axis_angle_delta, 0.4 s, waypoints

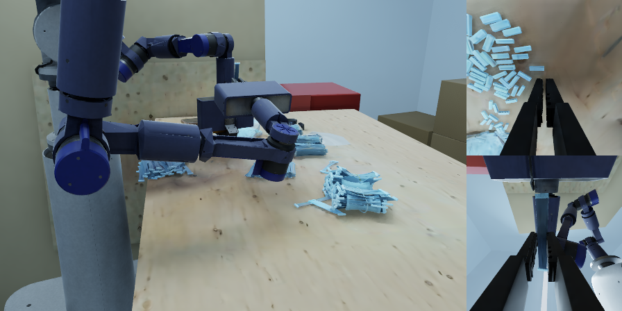R 369 -26 210, 9 98 18, -100 9 0, 9. L 372 58 12, 0 0 -100, -100 -1 0, 3. Camera -4 -915 365, 36 87 -33, 93 -38 0

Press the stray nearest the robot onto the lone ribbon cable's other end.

right position: 0.0 0.0 0.0; rotation: -0.03 -0.48 0.88 0.2; gripper: 0.3
left position: 0.2 -0.1 0.0; rotation: -0.09 -0.56 -0.82 0.5; gripper: 2.2
